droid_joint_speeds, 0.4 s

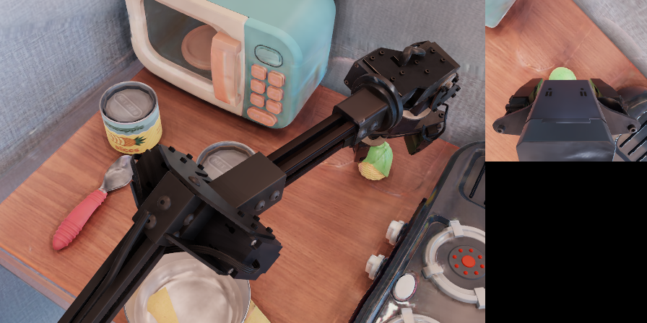R joints -14 56 -49 13 75 -62, 494 -88 53, 18 18 -97, 70 -72 -1, 56. Camera 41 -201 609, 50 33 -80, 55 -83 0

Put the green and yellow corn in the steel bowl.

[0.00, 0.08, -0.05, 0.00, -0.03, -0.01, 0.00]
